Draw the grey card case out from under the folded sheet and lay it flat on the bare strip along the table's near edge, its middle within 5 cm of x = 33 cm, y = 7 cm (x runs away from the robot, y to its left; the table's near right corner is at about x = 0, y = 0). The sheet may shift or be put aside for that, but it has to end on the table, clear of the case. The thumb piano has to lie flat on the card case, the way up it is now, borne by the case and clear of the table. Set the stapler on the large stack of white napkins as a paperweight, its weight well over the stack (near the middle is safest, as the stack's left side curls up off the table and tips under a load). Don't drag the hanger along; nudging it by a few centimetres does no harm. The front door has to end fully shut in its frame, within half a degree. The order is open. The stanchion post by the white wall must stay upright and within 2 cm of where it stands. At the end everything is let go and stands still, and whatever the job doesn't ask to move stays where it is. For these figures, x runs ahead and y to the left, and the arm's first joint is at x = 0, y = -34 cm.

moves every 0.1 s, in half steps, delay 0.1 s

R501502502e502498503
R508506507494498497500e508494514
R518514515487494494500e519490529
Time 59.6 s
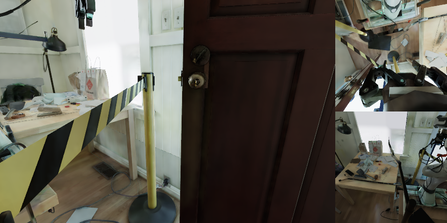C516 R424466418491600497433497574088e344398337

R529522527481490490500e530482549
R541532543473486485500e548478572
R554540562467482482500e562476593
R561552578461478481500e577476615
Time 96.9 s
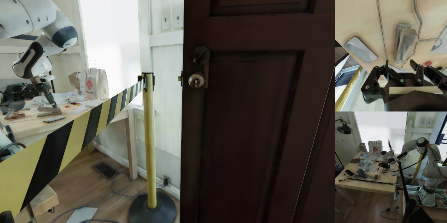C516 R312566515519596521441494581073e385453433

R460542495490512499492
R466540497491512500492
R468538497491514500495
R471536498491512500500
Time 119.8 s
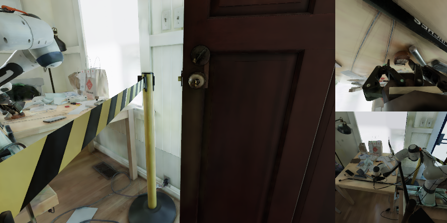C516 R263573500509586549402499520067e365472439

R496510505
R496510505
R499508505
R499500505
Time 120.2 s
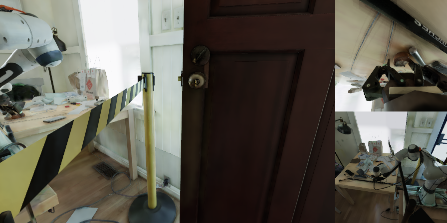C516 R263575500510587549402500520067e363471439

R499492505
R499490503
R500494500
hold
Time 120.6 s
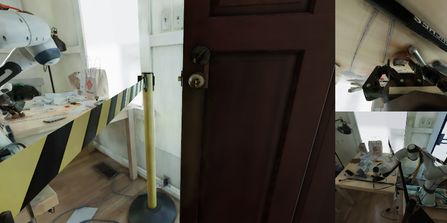C516 R263575501510586549402500520067e362470439

R501502495
R501504495
R501504495
R500502496
R500502496
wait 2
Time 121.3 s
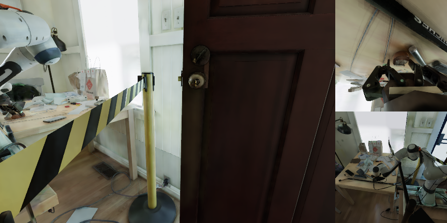C516 R263575501510586549402500520067e362469439

hold
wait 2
R502500499498500501460
R500500500498500501460
R500500500498500501460
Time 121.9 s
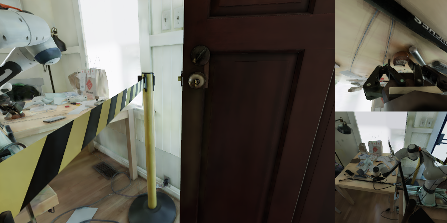C516 R263575501510586549402500520055e362469439

R499500498498500501460
R499500498498500501460
R497500499498500501460
R497500499500500500460
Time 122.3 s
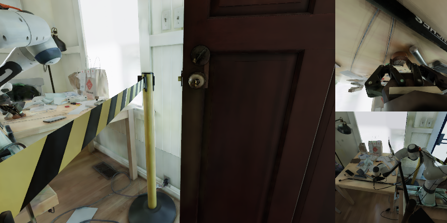C516 R263575501510587549402500520053e362469439

hold
hold
hold
hold
R500490500
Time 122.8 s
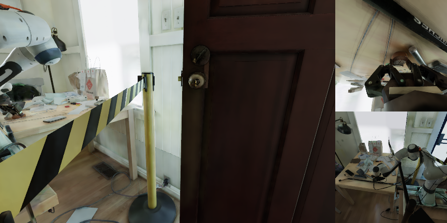C516 R263575501510587549402500520053e362469439

R501480502
R511464499
R521450497
R526456497
R525468500
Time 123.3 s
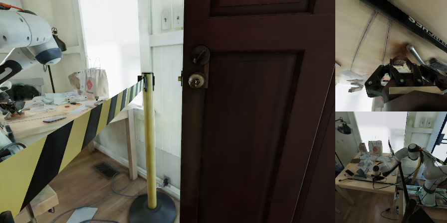C516 R262570500508587548402497521053e364469439

R522478499500498493490
R518486499500498493490
R513488499502498492490
R513486502503498494490
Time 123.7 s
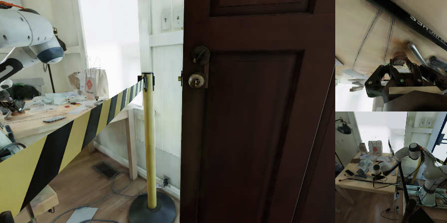C516 R263569500508588548402498520053e366468439

R511488503503498494490
R509490504
R506494503
R504500502
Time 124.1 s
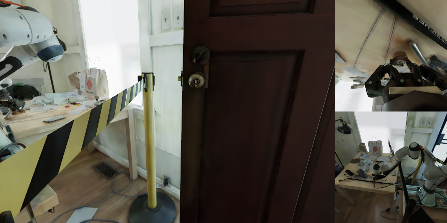C516 R265567500509587549402500520053e366466439

R503504501
R500506500
R497506499
R496504500
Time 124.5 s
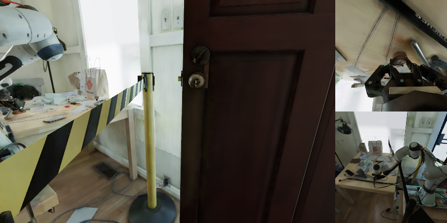C516 R266567500510587549402501519053e366465439

R494502501
R494500501
R494500501
R495500503
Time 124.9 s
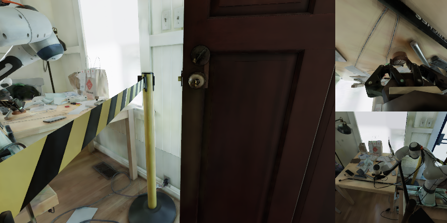C516 R265568500510587549402501519053e366465439

R497500502
R498500504
R498500504
R498500504
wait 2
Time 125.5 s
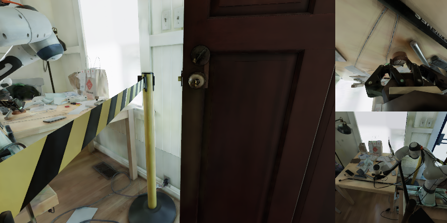C516 R265567500510587549402501519053e366465439

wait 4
R530502492
R558502485
R583500480
R601494475
R610488472
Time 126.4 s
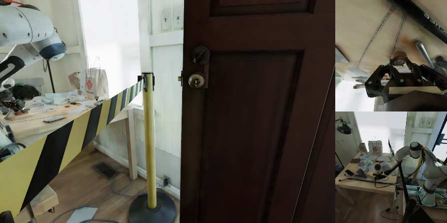C516 R273569499511587548402501521053e372463438

R608486468
R605484466
R602484465504496500490
R598484465504496500490
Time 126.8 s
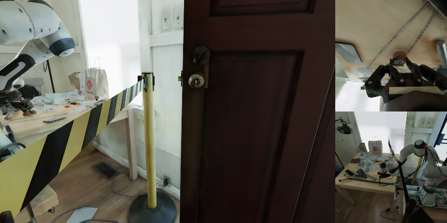C516 R288569496511588547402501521053e384459434

R598482465504496500490
R598482465505496501490
R597482468505496501490
R599482467505496501490
